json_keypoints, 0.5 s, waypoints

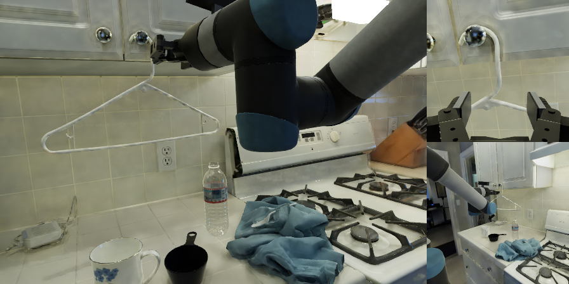R 607 164 438, 100 3 -4, 2 -99 -14, 52. Camera 104 401 359, 83 -54 -16, -55 -84 -4
{"arm": {"points": [486.8, 160.4, 443.4, 605.8, 199.7, 443.1, 607.5, 128.3, 433.3]}}

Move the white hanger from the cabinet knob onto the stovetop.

{"arm": {"points": [489.6, 160.7, 435.0, 607.9, 201.7, 439.6, 611.1, 130.5, 431.2]}}
